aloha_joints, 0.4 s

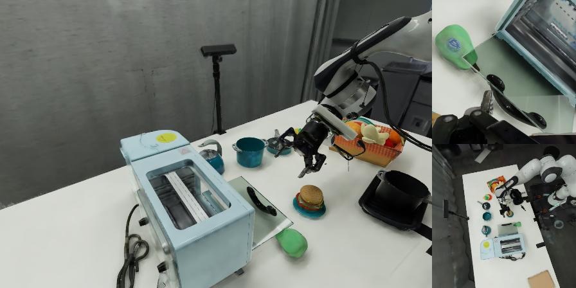R joints -25 56 14 -86 48 103 4, 625 57 147, -10 89 -44, 77 35 54, 88. Camera 287 555 571, 70 -50 -51, -59 -81 -2
[-0.441, 0.971, 0.237, -1.496, 0.834, 1.802, 0.072, 0.99]

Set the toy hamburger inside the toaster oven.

[-0.473, 1.036, 0.151, -1.416, 0.821, 1.643, 0.365, 1.00]
